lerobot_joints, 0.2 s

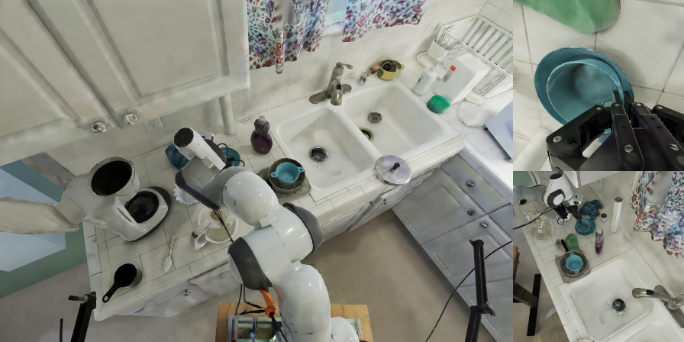R joints 21 31 12 -93 -26 131 13, 646 343 250, 27 -11 -96, -53 81 -24, 4. Camera 67 134 1205, 51 2 -86, 2 -100 -1
{"j1.pos": 21.0, "j2.pos": 31.2, "j3.pos": 12.4, "j4.pos": -92.7, "j5.pos": -26.4, "j6.pos": 131.1, "j7.pos": 13.3, "grip.pos": 4}

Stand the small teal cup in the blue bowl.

{"j1.pos": 22.2, "j2.pos": 31.2, "j3.pos": 10.9, "j4.pos": -93.5, "j5.pos": -28.7, "j6.pos": 131.6, "j7.pos": 16.2, "grip.pos": 0}
